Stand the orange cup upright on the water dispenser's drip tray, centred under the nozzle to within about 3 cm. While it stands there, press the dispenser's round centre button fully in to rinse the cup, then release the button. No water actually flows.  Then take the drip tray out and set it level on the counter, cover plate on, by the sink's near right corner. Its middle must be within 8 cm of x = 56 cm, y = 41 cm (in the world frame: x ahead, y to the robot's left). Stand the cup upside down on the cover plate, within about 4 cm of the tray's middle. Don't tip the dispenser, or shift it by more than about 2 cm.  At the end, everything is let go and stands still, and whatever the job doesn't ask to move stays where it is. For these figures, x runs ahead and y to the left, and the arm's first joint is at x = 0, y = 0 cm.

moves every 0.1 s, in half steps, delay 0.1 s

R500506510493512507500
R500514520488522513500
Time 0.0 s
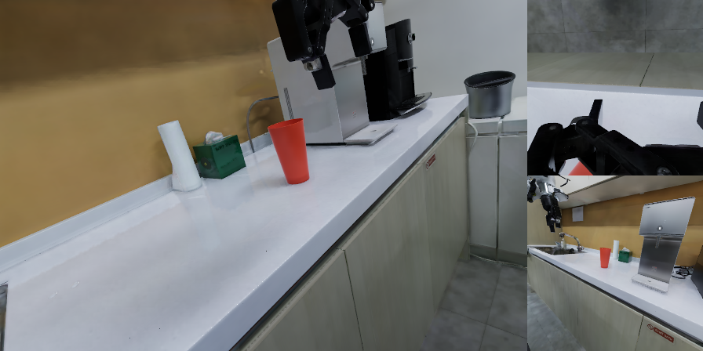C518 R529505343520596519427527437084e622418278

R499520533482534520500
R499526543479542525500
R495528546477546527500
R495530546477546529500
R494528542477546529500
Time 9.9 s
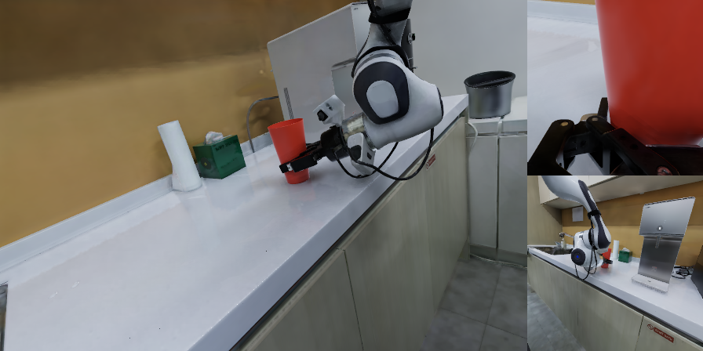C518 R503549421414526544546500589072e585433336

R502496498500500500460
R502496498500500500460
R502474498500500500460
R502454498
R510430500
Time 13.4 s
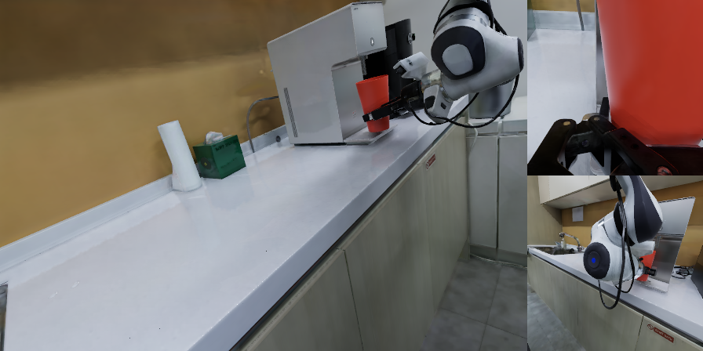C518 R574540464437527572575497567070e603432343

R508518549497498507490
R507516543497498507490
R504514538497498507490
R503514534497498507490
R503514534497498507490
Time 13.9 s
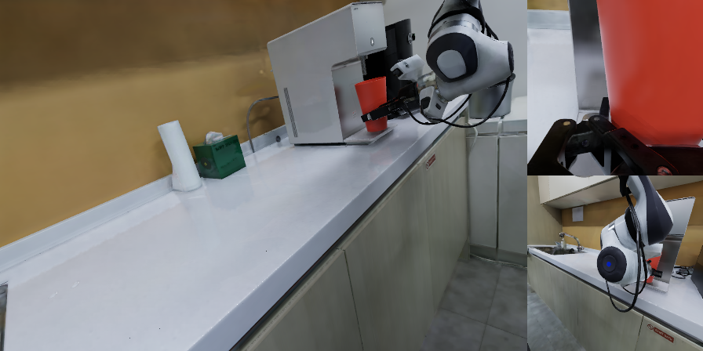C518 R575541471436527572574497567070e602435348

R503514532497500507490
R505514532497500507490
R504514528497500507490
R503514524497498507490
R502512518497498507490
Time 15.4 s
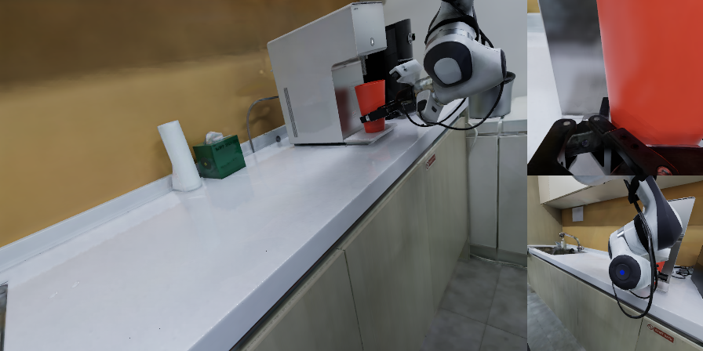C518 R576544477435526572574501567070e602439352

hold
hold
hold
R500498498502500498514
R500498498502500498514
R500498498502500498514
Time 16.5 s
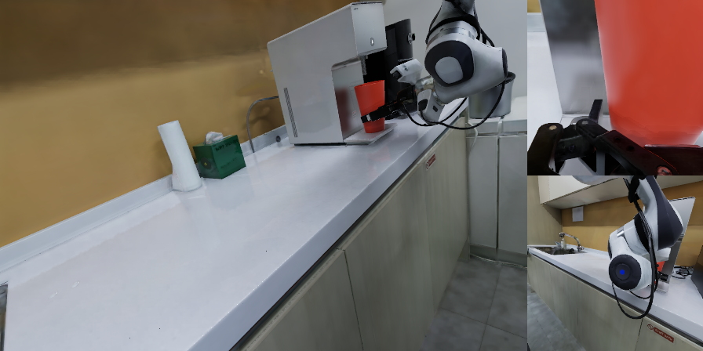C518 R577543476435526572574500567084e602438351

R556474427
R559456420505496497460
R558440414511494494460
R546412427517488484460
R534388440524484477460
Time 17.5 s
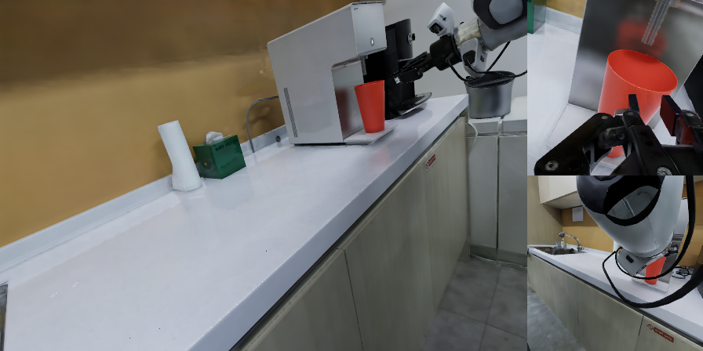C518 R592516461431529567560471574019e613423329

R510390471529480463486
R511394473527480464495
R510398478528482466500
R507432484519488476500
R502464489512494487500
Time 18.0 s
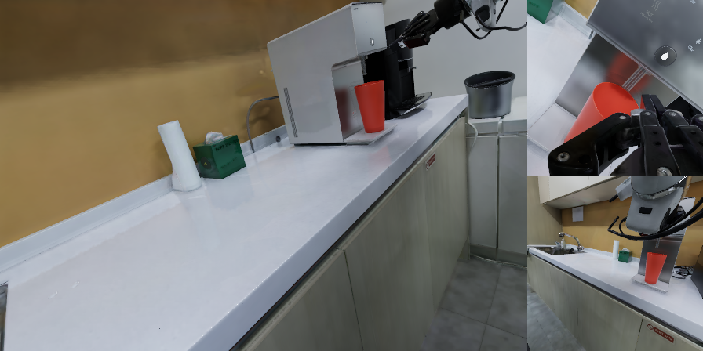C518 R594497458430533563542448574000e617418316

R499496494505498495500
R497512496
R497516496
R497516496
R497514496
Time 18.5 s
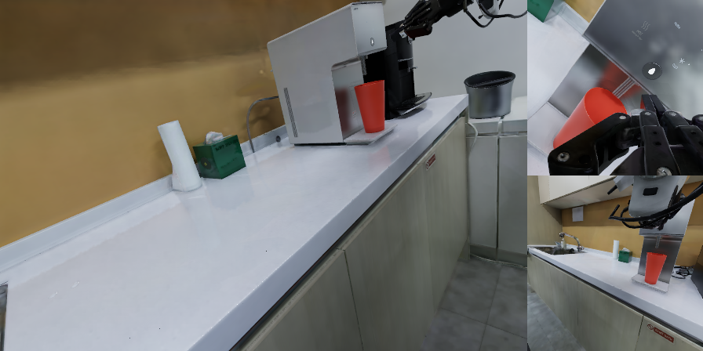C518 R595491457430533563537442572000e618418312

R498510498
R500504502
hold
hold
R500496502
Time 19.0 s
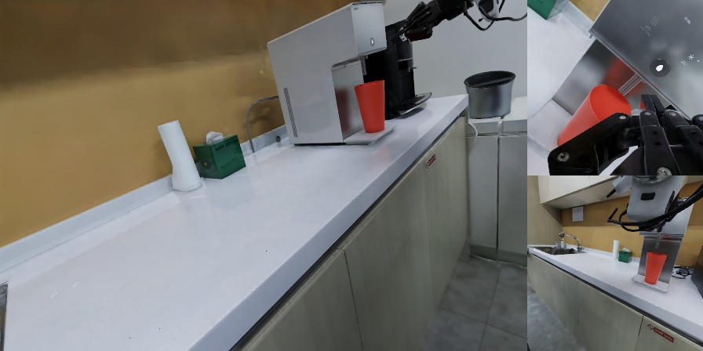C518 R594493456430534563537442573000e618418313

R500496502
hold
R495496507
R492496510
R488496513
R487496517
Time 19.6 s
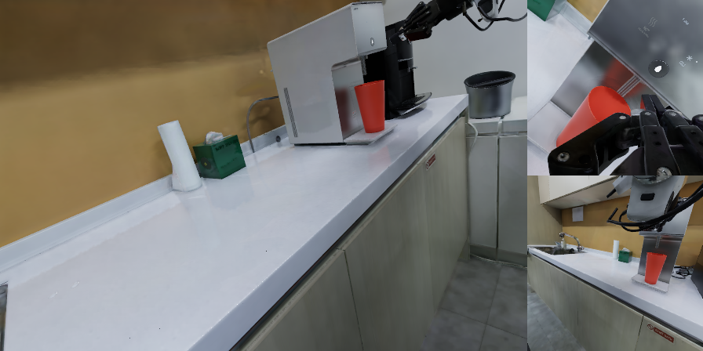C518 R594493456430534563537442572000e618418313

R486496521
R488498523
R486498523
R486498523
R486498523
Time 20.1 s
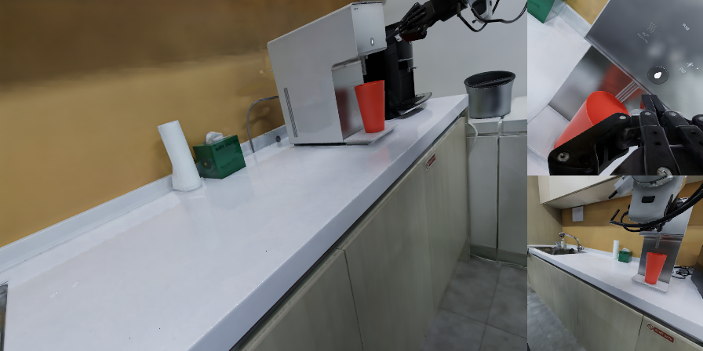C518 R592492458430533563537442572000e618418314

R484496524
R485496526
R484496524
R485498526
R485498526
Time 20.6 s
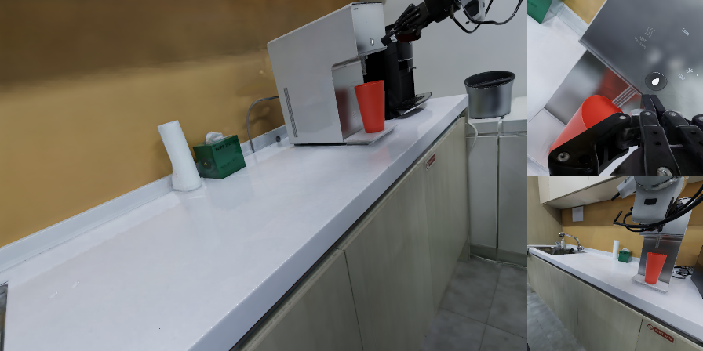C518 R590492460430533563537441572000e617418316

R484498524
R485500526
R483500526
R484498524
R484498524
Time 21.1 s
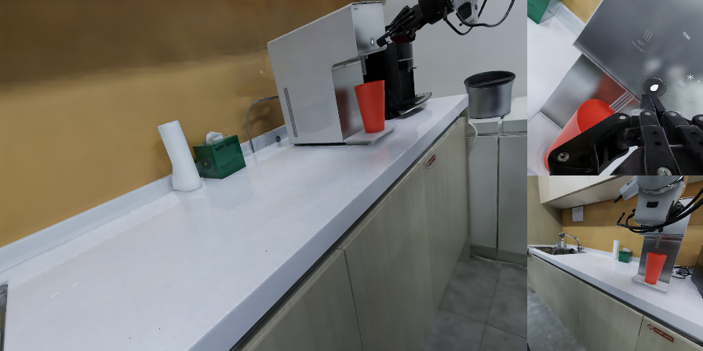C518 R587492463430533563537441572000e615419318

R483498526
R484498524
R483498526
R483498526
R500500500500500500500
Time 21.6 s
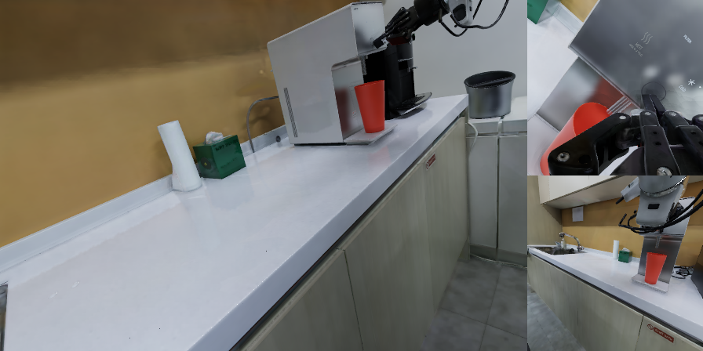C518 R586492464430533563536441572000e615419319

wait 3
R513500485
R526500470
R541508451502498498527
R549510433503496495527
R535534432509490484525
R517556435515484474516
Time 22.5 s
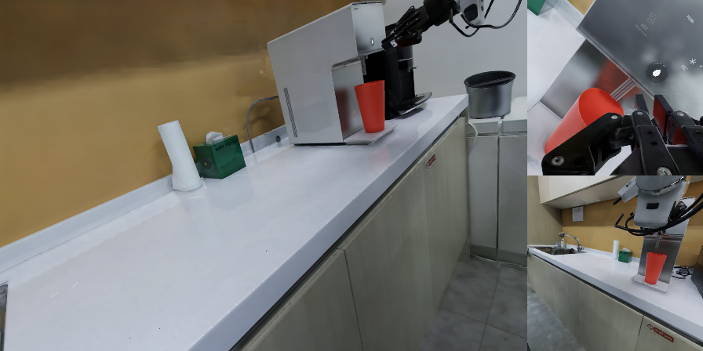C518 R592495461432534564536439571016e616419317

R502552449512484477507
R492566461513482473500
R488574470516482468500
R489564478513486473500
R484576481514486470500
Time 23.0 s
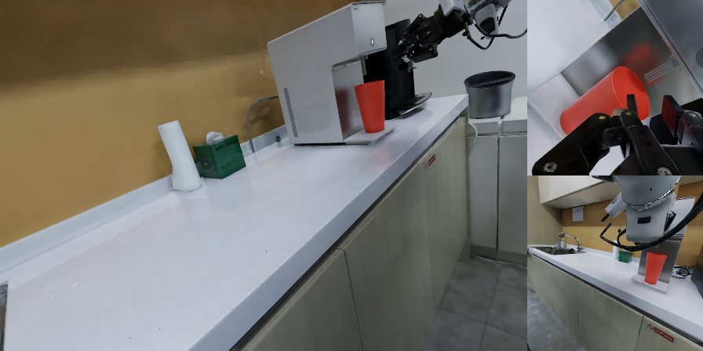C518 R593506454432539562519428567027e617418316

R482582483516484468500
R483570487515488472500
R483576487514486470500
R483580487517486466500
R486568491514488470500
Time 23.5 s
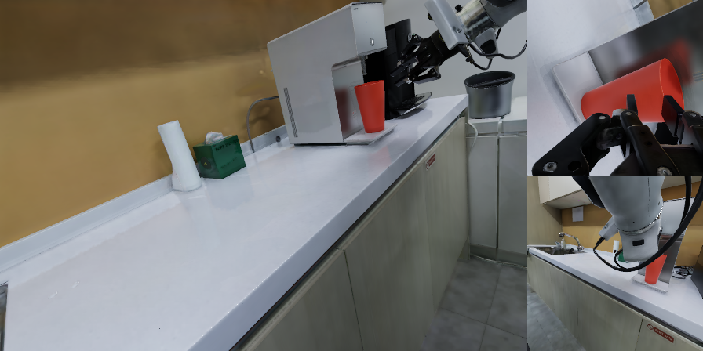C518 R590519451435546561500420560027e614420320

R485574489516486470500
R483580487518486468500
R488568490515488472500
R485576489514488470500
R482582491516486468500
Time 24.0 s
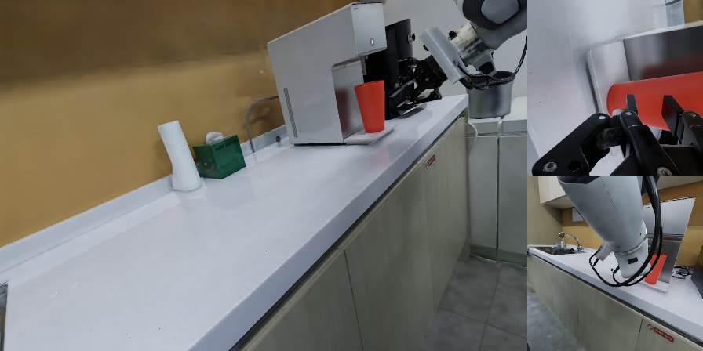C518 R588533449439551561480416551027e611422326

R484572493513488473500
R480572502510490478500
R480564510507492484500
R480554521505494487500
R484542524504496491500
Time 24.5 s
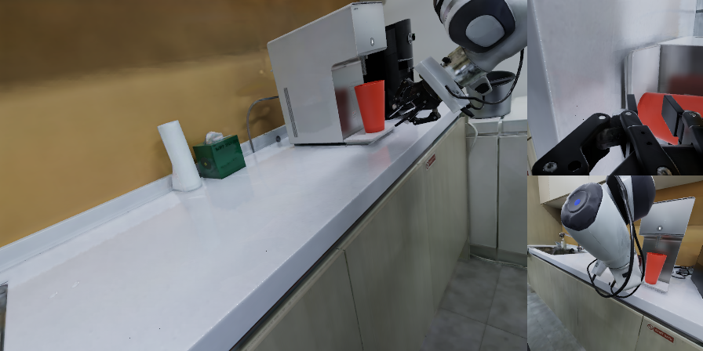C518 R585546447443555561466417543027e607425332

R485534526503498493500
R485528528
R485522526
R487520525
R486518523
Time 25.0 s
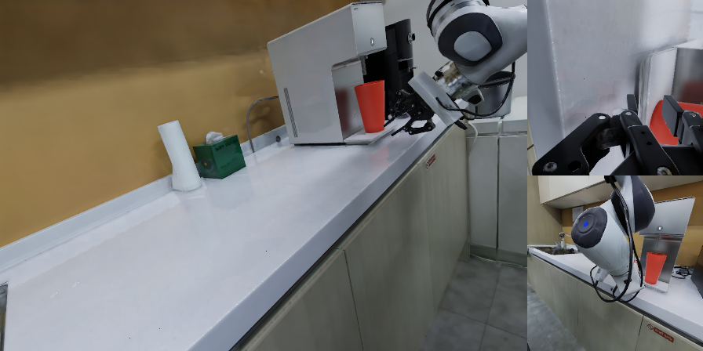C518 R583552450444556561463417542027e604428338

R488518521
R488516521
R488514519
R489510517
R491506514
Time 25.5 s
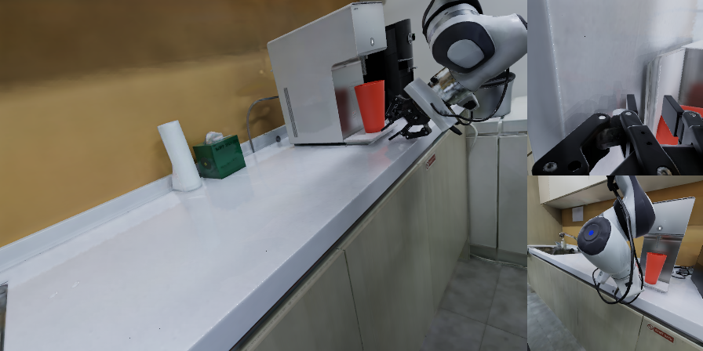C518 R581555451444557561462418542027e603430340

R494502511
R494498511
R494498511
R496498509
R497500507
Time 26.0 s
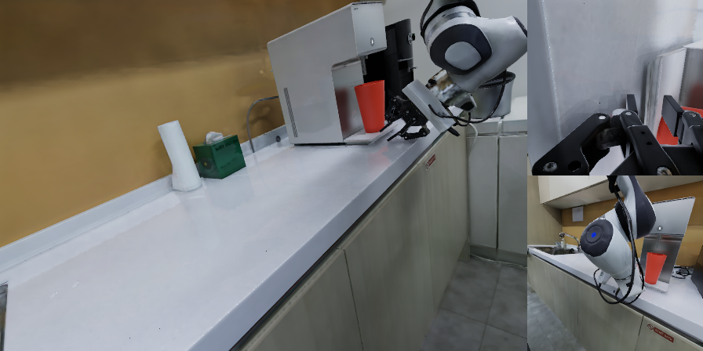C518 R581555452444556561462417542027e602430341

hold
hold
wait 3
R495506503
R489512506
R484514513
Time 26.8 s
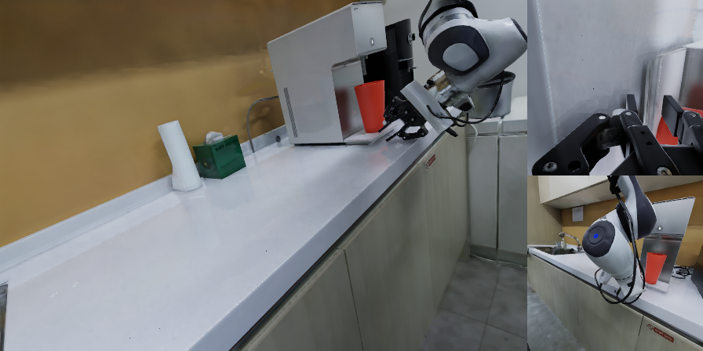C518 R580556453444556561462417542027e602431342

R481514518
R482514520
R481514518
R485514515
R484514513
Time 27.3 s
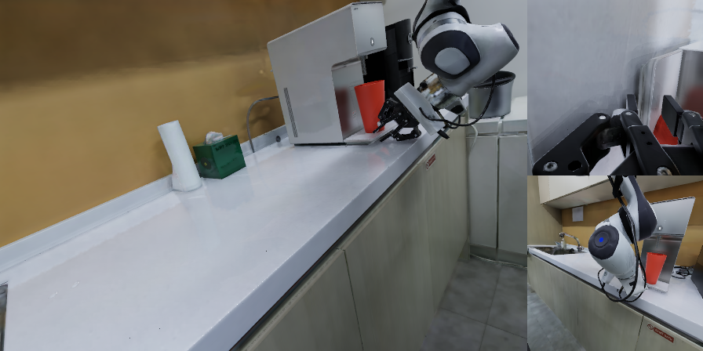C518 R577556457443555561463416540027e601432344

R486514513
R486514513
R490514510
R493514506
R496514501
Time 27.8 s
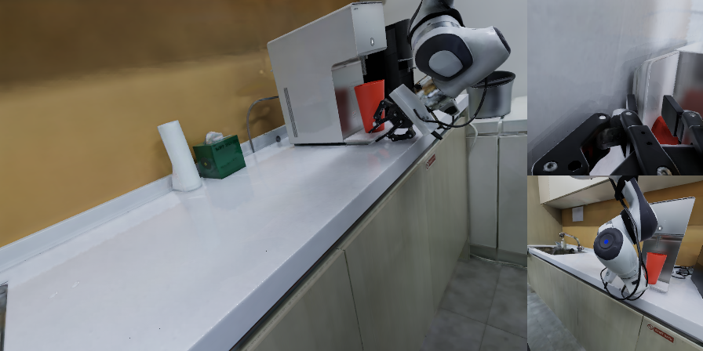C518 R575556459443554561462416539027e600434345

R496514501
R496514501
R496514501
R496514501
R496514501
R496514501
R496514501496502499473
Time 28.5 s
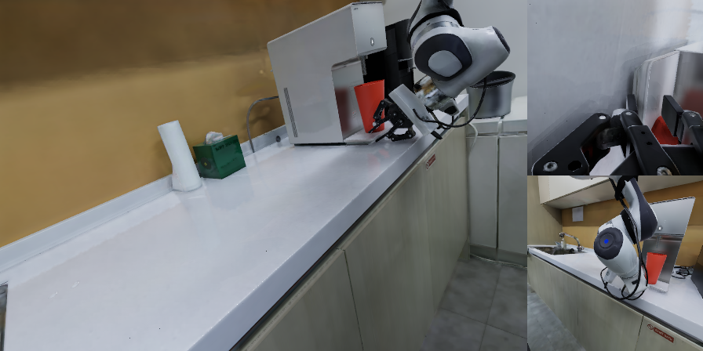C518 R575556459443555561462416539027e600434345

R496514501496502499473
R494512501496502499475
R493508504496500499480
R493508504496500499480
R493508504496500499480
R501506496
R508506488
R519504476
R529502463
R541498451
R553496438
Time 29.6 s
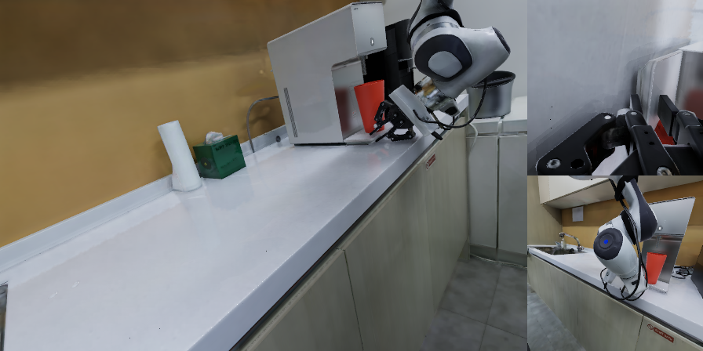C518 R575556459443555561462417540020e600433345

R556496423
R552498407
R525498393
R495498387
R466498386
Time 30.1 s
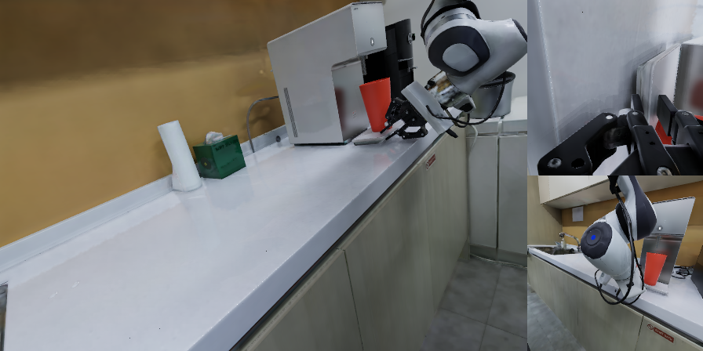C518 R581555454445556562463417541018e602431342

R444500387
R445502401
R441500402
R441500402
R446502407
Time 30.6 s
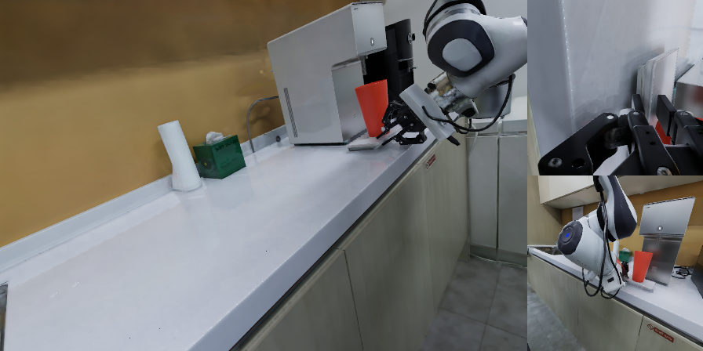C518 R573555441444555562463416540017e603426335

R443502404
R442502400498496498490
R450502406497494496490
R447502403497492496490
R445500403497490496490
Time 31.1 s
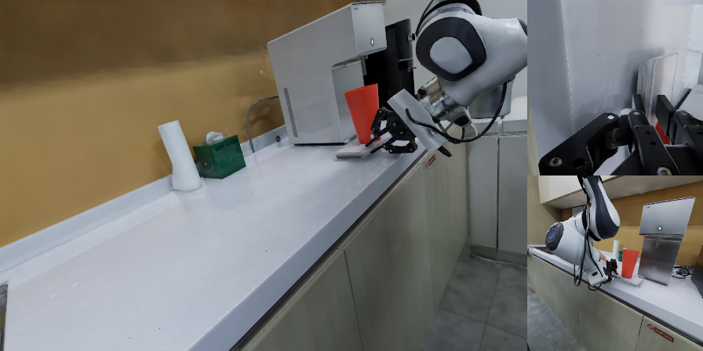C518 R560555428443554561463416540016e601424329

R450500408497490496490
R448500405499488496490
R447500403499486496490
R453500410499486496490
R450500408499484496490
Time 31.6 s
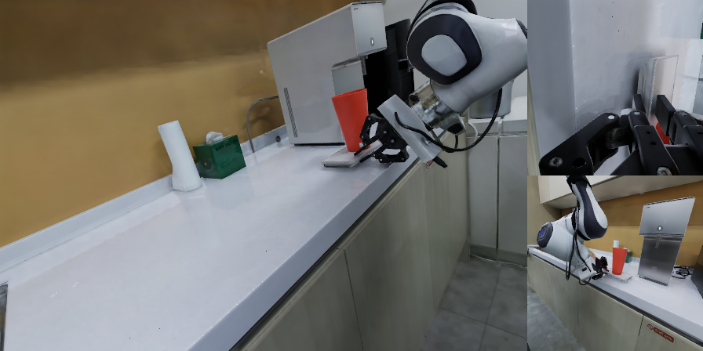C518 R548555416439555558461416538015e601422324

R450498406499482496490
R455498411499482496490
R452498408499480496490
R450498408499480496490
R455498413501482496490
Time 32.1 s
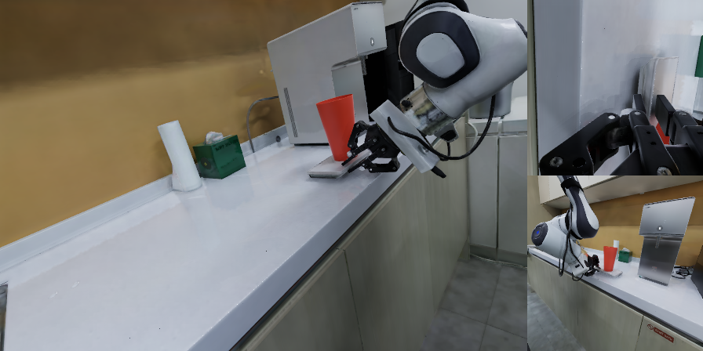C518 R537555404434555551457416535015e600421320

R453498412501480496490
R451498410501480496490
R458498417501480496490
R455498413501480496490
R453498412502480498490
